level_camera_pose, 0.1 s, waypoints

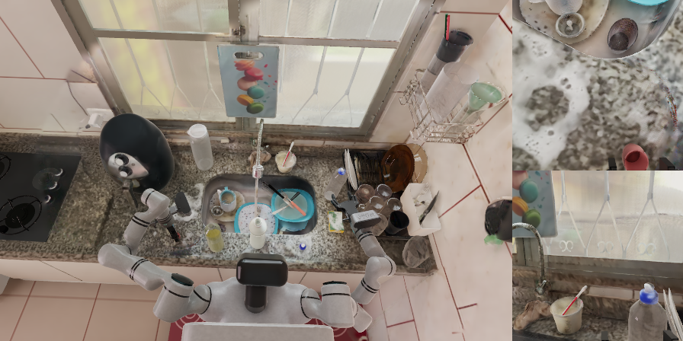R 366 1065 560, -20 27 94, 98 -1 21, 64. L -327 1224 459, 1 100 0, 44 0 -90, 52. Camera 1281, 1 84 54, 100 -2 0
R591766390480527594598499521064 L418806365501600500544500410052

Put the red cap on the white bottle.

L418806365501600500544500410053
